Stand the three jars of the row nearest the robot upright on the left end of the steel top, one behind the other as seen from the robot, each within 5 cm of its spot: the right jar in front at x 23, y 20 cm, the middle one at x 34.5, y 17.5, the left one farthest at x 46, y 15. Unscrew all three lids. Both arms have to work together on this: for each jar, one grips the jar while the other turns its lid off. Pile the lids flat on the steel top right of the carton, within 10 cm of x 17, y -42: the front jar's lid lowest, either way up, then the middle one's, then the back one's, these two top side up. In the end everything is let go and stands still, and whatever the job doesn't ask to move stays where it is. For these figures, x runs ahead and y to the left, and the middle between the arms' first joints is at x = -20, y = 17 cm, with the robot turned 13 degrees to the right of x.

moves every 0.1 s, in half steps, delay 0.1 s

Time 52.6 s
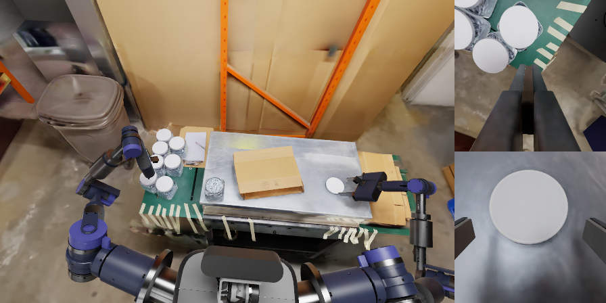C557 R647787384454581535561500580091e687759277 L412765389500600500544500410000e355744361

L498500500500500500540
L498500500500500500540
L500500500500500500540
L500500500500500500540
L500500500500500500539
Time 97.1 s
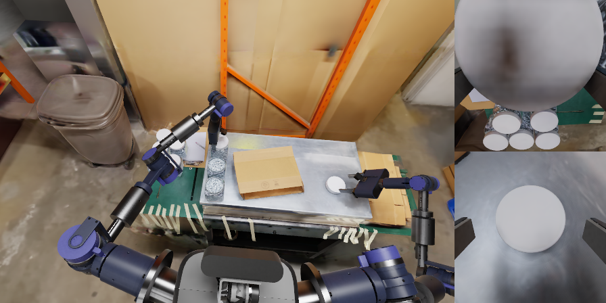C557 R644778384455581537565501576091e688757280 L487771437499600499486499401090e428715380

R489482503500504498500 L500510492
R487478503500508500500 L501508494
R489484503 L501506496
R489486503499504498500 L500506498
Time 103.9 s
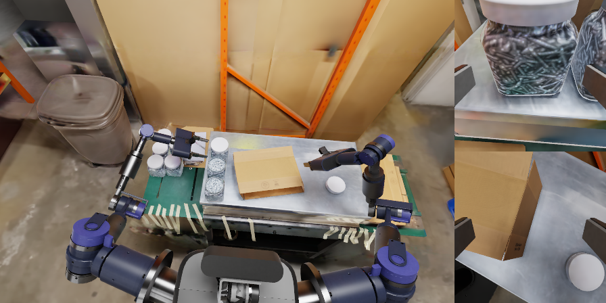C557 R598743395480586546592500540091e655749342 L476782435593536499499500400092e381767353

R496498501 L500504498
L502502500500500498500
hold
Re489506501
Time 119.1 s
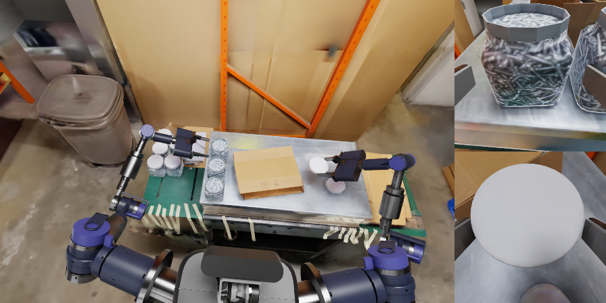C557 R619766395442573535552501585089e669766305 L478779434594535499499500400092e382767352

R615586458500512500490e562498367
R611576457499512496490e556486382
R593556463499510496490e543480408
R560532475499506496490e526484443
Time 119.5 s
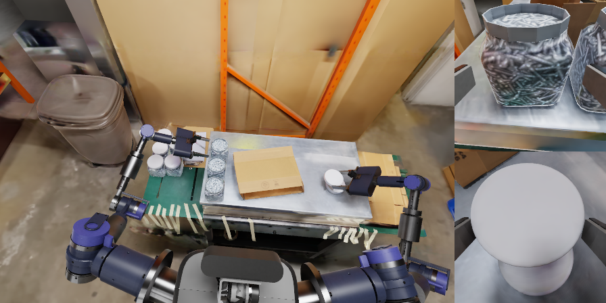C557 R641781387446574540559500581089e679766283 L478779434594535499499500400092e382767352

R521514489e510492478
R502502499
hold
hold
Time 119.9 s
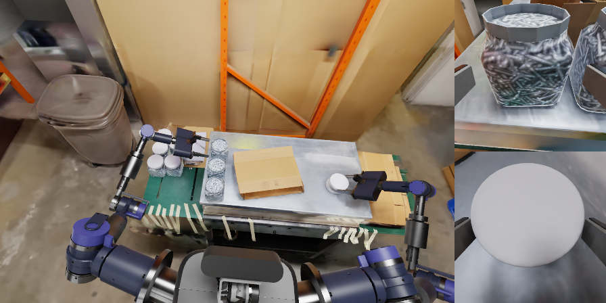C557 R644783386447575540560501580089e681765278 L478779434594535499499500400092e382767352

hold
R500512498
R500524498
R500522500
R500516500
R500514500
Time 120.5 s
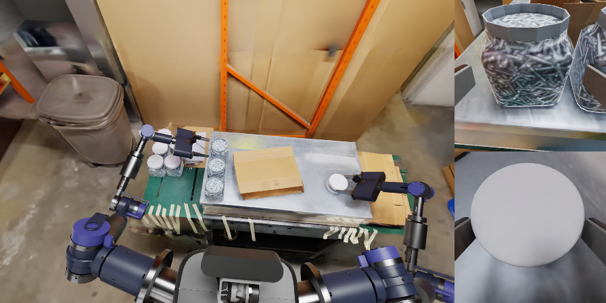C557 R644786386446574540560500580089e681765277 L478779434594535499499500400092e382767352

R498512500
R498508500
R500504500
R500502500500500500514
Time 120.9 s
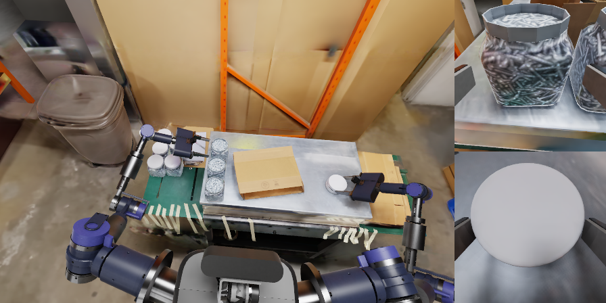C557 R644787386446574540560500580089e680766276 L478779434594535499499500400092e382767352

hold
hold
hold
hold
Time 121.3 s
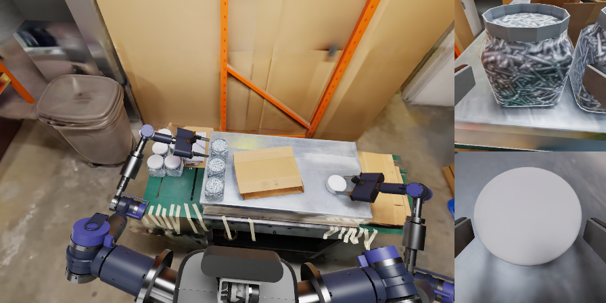C557 R644787386446574540560500580091e680766276 L478779434594535499499500400092e382767352

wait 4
R505498497
R512494493
R510492492
R507490496
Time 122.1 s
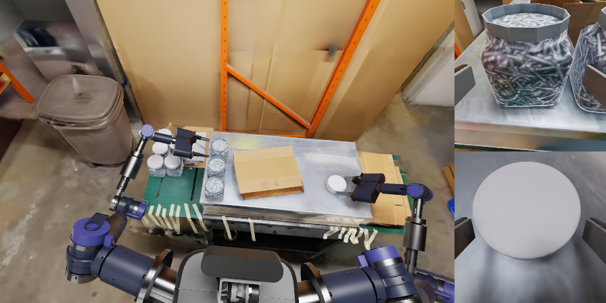C557 R645788385447575540560500580091e681766276 L478779434594535499499500400092e382767352

R505486495
R505482497
R505478497
R505476497
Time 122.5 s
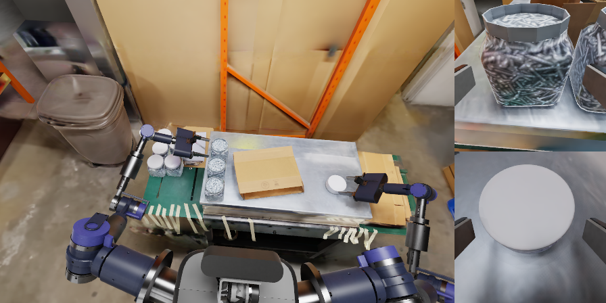C557 R646784384447575540560500580091e682764276 L478779434594535499499500400092e382767352

R502474499
R502472500
R502482500
R500494500
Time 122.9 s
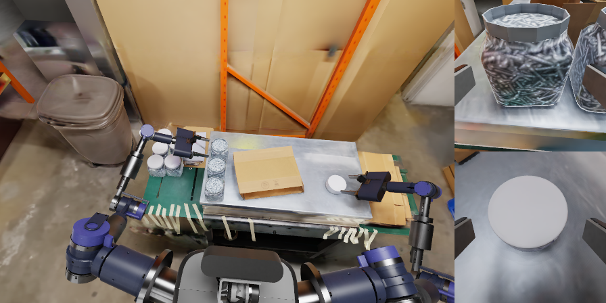C557 R647780384447575540560500580091e683763277 L478779434594535499499500400092e382767352

hold
hold
hold
hold
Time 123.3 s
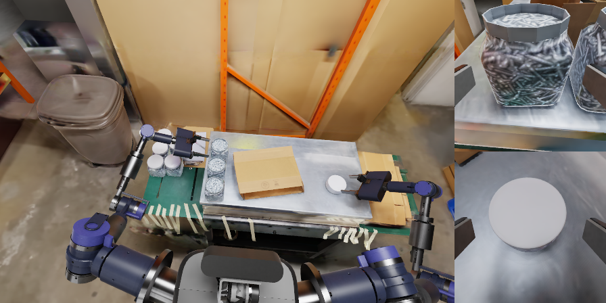C557 R647780384447575540560500580091e684763277 L478779434594535499499500400092e382767352

hold
hold
hold
hold
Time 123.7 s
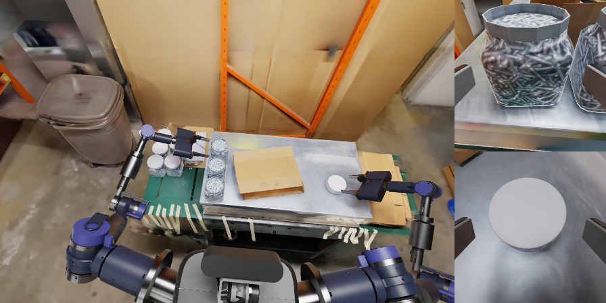C557 R647780384447575540560500580091e684763277 L478779434594535499499500400092e382767352

hold
hold
hold
hold
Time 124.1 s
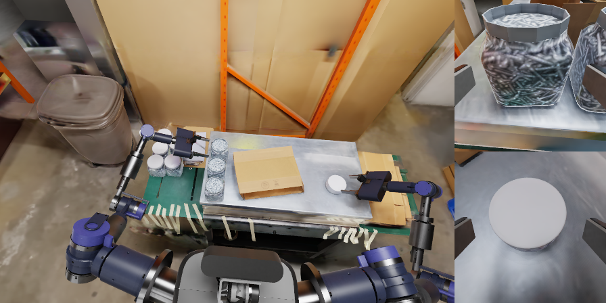C557 R647780384447575540560500580091e684763277 L478779434594535499499500400092e382767352

done
